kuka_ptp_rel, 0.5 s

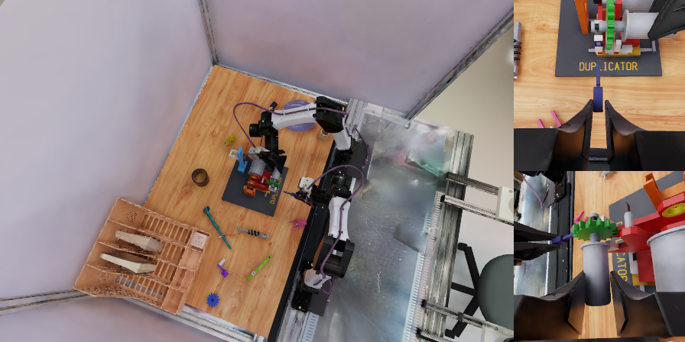R joints 14 114 82 -72 -67 -63, 265 -95 115, -32 86 -39, 78 0 -63, 32. L joints -87 104 73 -55 -62 -85, 151 -21 113, 88 2 -48, 2 -100 -1, 12. Camera 214 303 1349, 10 -28 -95, -94 -34 0

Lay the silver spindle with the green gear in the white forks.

R: PTP_REL {A1 0.07, A2 -0.22, A3 -0.28, A4 0.18, A5 -0.05, A6 0.16}
R: GRIP(0.0)
L: GRIP(0.0)
